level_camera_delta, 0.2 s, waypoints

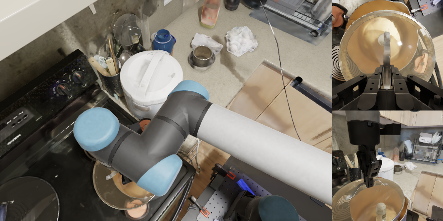R -120 617 140, 1 100 -1, 39 -1 -92, 12. Camera 874, 0 88 47, 100 0 0

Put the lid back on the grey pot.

R536500530501500501488
